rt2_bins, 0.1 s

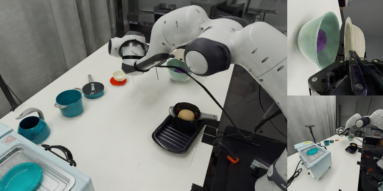R 535 -471 161, -62 -71 -33, -18 -28 94, 1. Camera 257 481 682, 33 -71 -62, -91 -42 0

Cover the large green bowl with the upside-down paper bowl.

0 128 128 126 128 128 128 251
